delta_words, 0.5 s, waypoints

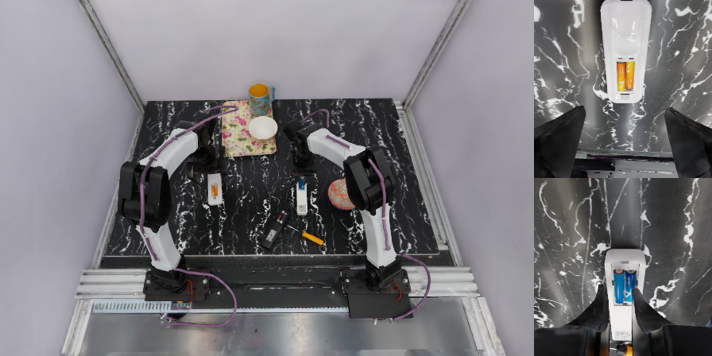R 108 922 528, 1 99 14, 100 -1 -3, 22. L -208 868 506, -1 99 15, 99 -1 13, 78. Camera 958, -1 86 50, 100 1 0

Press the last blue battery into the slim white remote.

R up 19 tipleft 1 close 1 L right 3 up 34 near 18 tipaway 8 tipleft 2 open 23
